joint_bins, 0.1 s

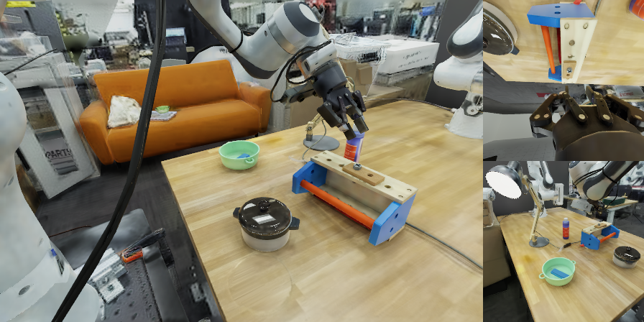R joints 44 40 -40 -98 -21 126 110, 673 -20 221, 7 -65 -75, 100 5 5, 47. Camera 160 -330 457, 45 75 -49, 84 -54 -5

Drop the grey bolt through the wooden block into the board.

128 128 128 128 128 128 128 134
